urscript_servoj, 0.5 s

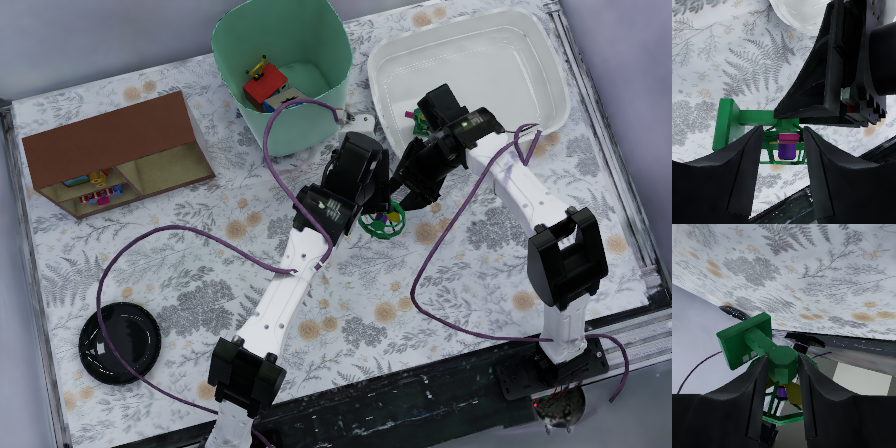R joints 13 116 94 -62 -35 62, 355 -96 134, -4 57 -82, -74 -57 -36, 28. L joints -42 121 120 -54 4 -27, 365 -65 194, 39 -45 -81, -36 -88 31, 36. Camera 57 88 1387, 22 -6 -97, -27 -96 0
servoj([0.2293, 2.0290, 1.6441, -1.0773, -0.6185, 1.0827]) # right
rq_move(177) # right
servoj([-0.7400, 2.1147, 2.0996, -0.9344, 0.0748, -0.4700]) # left
rq_move(155) # left

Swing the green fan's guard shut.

rq_move(255) # right
servoj([-0.7903, 1.9914, 2.0931, -1.0392, -0.0142, -0.2520]) # left
rq_move(0) # left
